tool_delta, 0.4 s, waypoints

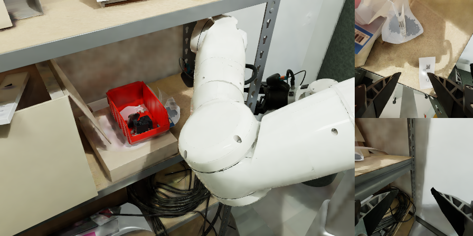R 217 647 802, -82 33 46, 49 2 87, 78. L 85 566 616, 0 99 16, 51 -14 85, 63. Camera 599, 0 68 74, 100 0 0

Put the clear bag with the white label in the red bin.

L508534513484502497501
